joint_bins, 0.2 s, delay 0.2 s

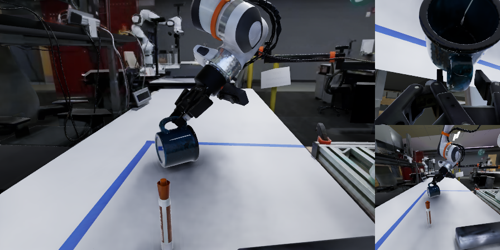R joints 18 17 -50 -145 99 129 -145, 469 -164 122, 63 35 -69, -50 87 -1, 47. Camera 367 433 293, 12 -95 -29, -99 -11 -2

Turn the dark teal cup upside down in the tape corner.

139 123 128 130 109 152 152 134
